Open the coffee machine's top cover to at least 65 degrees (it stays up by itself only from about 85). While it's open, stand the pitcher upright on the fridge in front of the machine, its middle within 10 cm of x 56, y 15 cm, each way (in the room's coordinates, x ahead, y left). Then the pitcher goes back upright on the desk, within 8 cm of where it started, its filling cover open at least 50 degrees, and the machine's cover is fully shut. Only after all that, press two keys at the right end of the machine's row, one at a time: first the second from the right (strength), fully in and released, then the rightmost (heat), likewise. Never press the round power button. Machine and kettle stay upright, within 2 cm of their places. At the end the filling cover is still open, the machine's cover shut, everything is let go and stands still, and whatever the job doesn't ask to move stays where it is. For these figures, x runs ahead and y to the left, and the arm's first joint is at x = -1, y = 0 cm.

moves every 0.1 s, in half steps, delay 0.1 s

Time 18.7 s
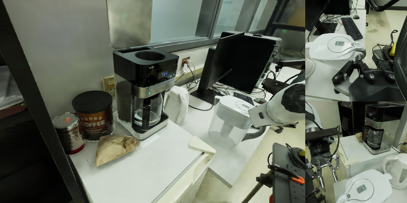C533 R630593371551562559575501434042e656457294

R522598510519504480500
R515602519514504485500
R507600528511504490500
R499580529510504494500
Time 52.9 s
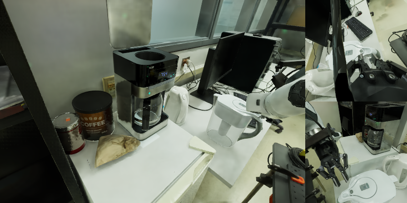C533 R624592382537565567557540429033e658457295

hold
hold
hold
hold
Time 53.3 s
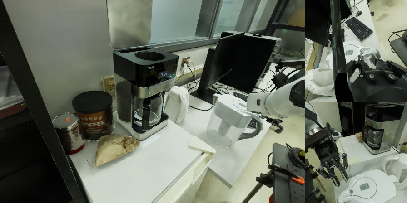C533 R624592382537565567557541429033e658457295

hold
hold
R509502513500500500468
R519504525500500500468
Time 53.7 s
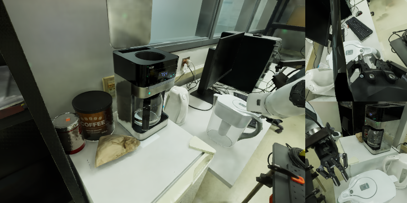C533 R624592382537565567558541429032e658457295

R526506533500500500470
R526508533497502501479
R523510531497502501488
R517512524
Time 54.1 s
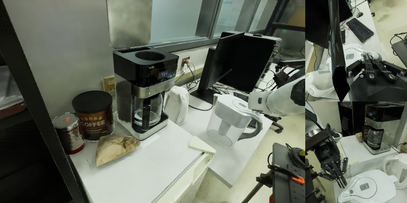C533 R628591386537564568558541430000e659457296

R510516520
R507520519
R507524519
R505522518
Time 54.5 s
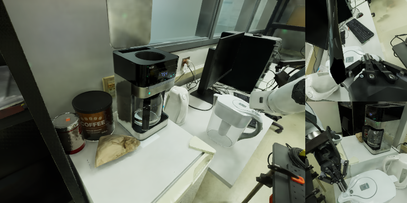C533 R630592387537564568558541430000e659457297

R501522516
R498524517
R497520516
R495518515
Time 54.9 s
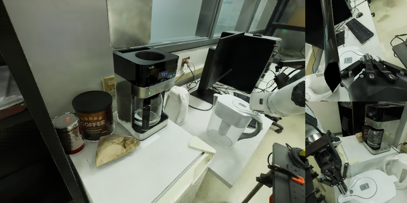C533 R631594388537564568558541430000e658457298

R496514513
R496512513
R496510513
R496510513
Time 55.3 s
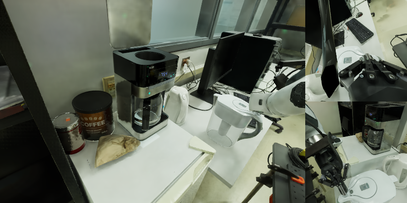C533 R631595388537564568558541430000e657457299

R496510513
R496508509
R496506505
R497502501
